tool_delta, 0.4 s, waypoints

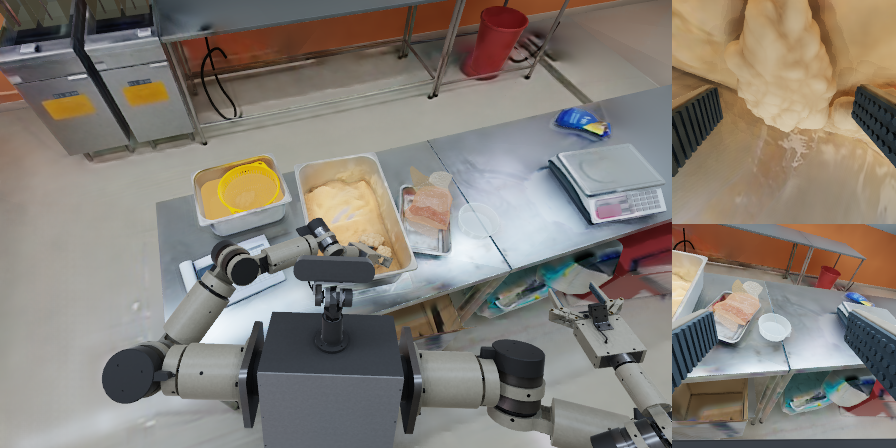R 533 747 338, 2 36 93, 96 -26 8, 76. L 182 1128 631, 55 74 40, -73 20 65, 75. Camera 1189, 2 83 56, 100 -2 0

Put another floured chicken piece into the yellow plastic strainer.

L502500503499501501495
